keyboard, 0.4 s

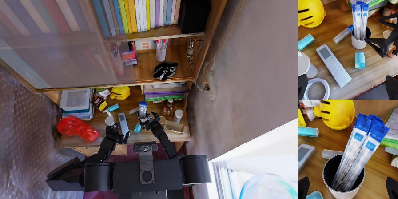R -51 1266 462, -50 40 77, 84 -1 55, 99. L -203 1138 329, 28 64 72, 93 1 -37, 99. Camera 1391, -2 90 43, 100 2 0

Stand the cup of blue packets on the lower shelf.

R> a17 f30 w24
